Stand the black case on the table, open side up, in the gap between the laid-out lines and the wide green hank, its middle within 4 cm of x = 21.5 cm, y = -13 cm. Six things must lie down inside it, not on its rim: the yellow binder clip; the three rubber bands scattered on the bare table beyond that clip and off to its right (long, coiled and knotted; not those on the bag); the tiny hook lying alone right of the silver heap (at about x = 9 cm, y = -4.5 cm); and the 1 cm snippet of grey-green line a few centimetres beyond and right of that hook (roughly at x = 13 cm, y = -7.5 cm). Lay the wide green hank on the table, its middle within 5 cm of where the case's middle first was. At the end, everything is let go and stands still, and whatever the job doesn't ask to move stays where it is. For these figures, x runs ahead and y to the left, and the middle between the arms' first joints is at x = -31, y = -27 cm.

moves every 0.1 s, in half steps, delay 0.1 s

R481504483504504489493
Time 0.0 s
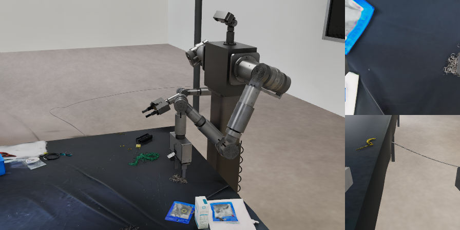C520 R454695790413538470466498594080e590671846 L508689583499600497466503594080e564668596

R466512465505508479493 L498498495
R439502438507518462485 L497496497
R427508425512526443487e312590236
R416490413508530437485e250552231
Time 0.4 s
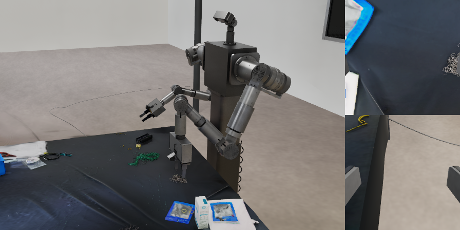C520 R447701784423561482474496596066e575680826 L508689583499600497466503594080e564668596

R415484404503530433488e227496278
R419484405499528436485
R417484411499526438487
R420494414496522439490
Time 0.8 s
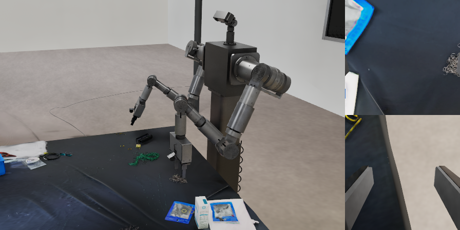C520 R433704770462592500495498600046e526679785 L508689583499600497466503594080e564668596

R420500414495520441493e312378450
R445510440497514461500e373412487
R465518473498508480500
R487518489500504489500
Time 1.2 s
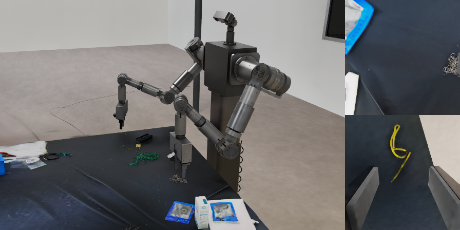C520 R420706756496600501508500600038e494660774 L508689583499600497466503594080e564668596

R499506496
hold
R503502497
R503502497
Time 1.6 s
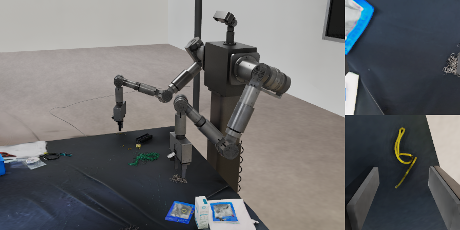C520 R419707755500600500509500600038e491657774 L508689583499600497466503594080e564668596

R503504499
R503504499
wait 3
R495514502500502500500
R492528506500506500500
R495528502
R497526501
R500514500
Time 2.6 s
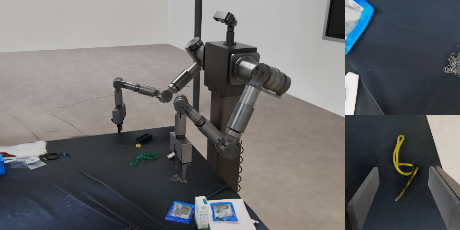C520 R418712755499600500512500599038e491658774 L508689583499600497466503594080e564668596

R502504501
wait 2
R500502500
R500506500
R500506500
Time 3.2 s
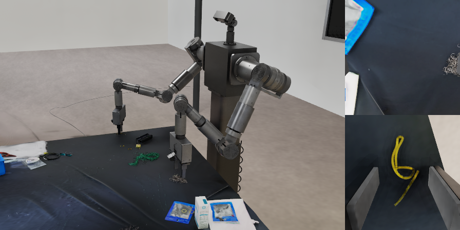C520 R418713755500600500512500599038e492658775 L508689583499600497466503594080e564668596

R499504502
R500504500
R500506500
R500506500e500506513
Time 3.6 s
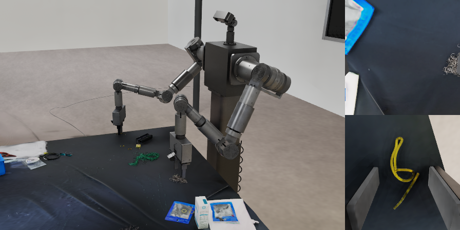C520 R417714755500600501512500599038e492658775 L508689583499600497466503594080e564668596

R500504500e497508514
R501504504
R501506503
R500506500
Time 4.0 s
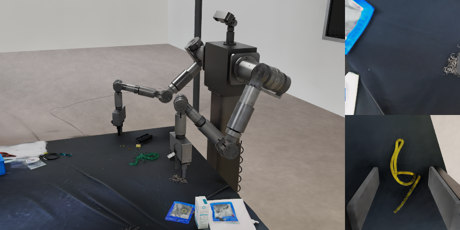C520 R417715755500600500512500599038e491659777 L508689583499600497466503594080e564668596

R500504500
R500504500
R500506500
R500500500
R500500500
R504504501
R504498501
hold
R500500500500500500478
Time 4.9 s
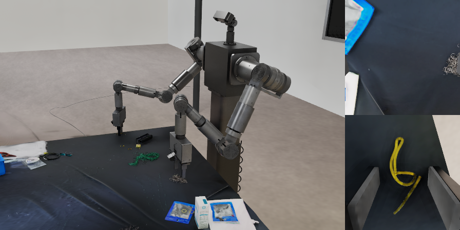C520 R418716755500600500512500599037e492659777 L508689583499600497466503594080e564668596

R500502500500500500478
R500502500500500500492
R500500500500500500495
R500500500500500500495
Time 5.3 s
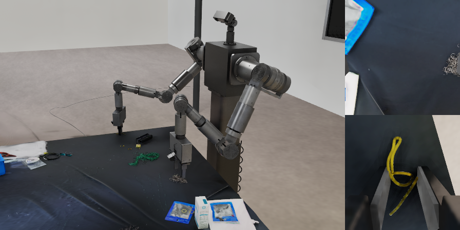C520 R418716755500600500512500599021e491659777 L508689583499600497466503594080e564668596

R500500500500500500495
R500478500500500500505
R500456500
R505448493499488502500
R511448487499478502500
R537470467500460500500
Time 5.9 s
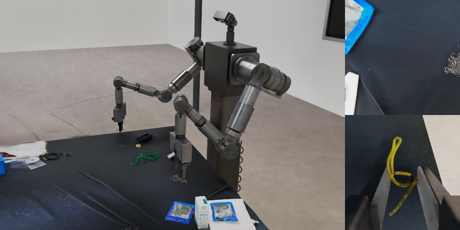C520 R419708756500600500507500600021e491659776 L508689583499600497466503594080e564668596

R559490449500444500500
R577500438500430500500
R582502436500418500500e536532506
R587502433500414500500e532532511
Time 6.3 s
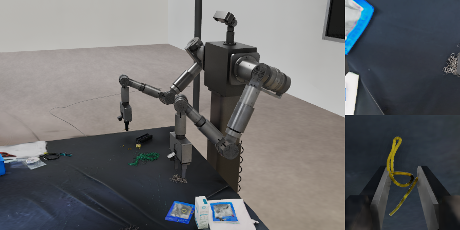C520 R432705744500600500461500592021e497662774 L508689583499600497466503594080e564668596

R583502438501418503500
R582504436500432500500
R580504437500448500500
R553512457500474500500
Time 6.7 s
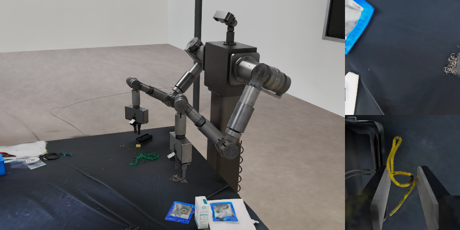C520 R449705731500600500418500557021e503667774 L508689583499600497466503594080e564668596

R532522475e511510506
R515514488e500506511
R502506501
hold
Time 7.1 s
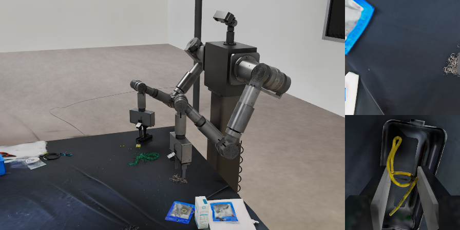C520 R456707725500600500413500550021e506669773 L508689583499600497466503594080e564668596

hold
R499502502
R497506503500502500500
R497506501500502500514
R500502500500502500507
hold
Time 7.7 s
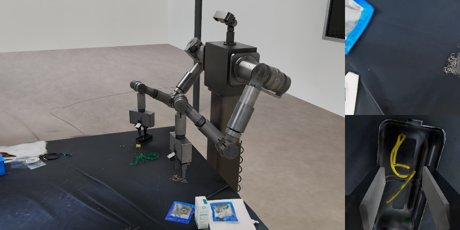C520 R456708725500600500414500550030e506669774 L508689583499600497466503594080e564668596

hold
hold
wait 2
R493488491
R488476481
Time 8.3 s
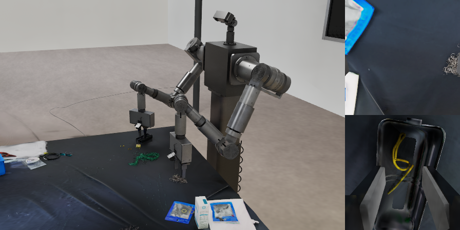C520 R455708726500600500414500551028e506668773 L508689583499600497466503594080e564668596

R473482456500522500500e469466474
R460492435499546502500e466452458
R453496428502568501504
R458498428500584500500
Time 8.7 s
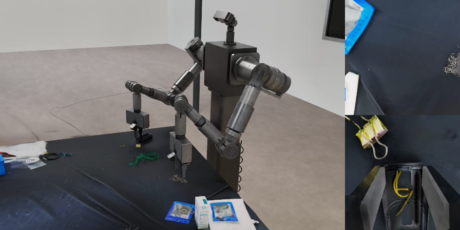C520 R448707717500600501431499572029e501661767 L508689583499600497466503594080e564668596

R462498427498574499500
R467500433498564499500
R476512449500542500500e469450479
R484526467500518500500e472468494
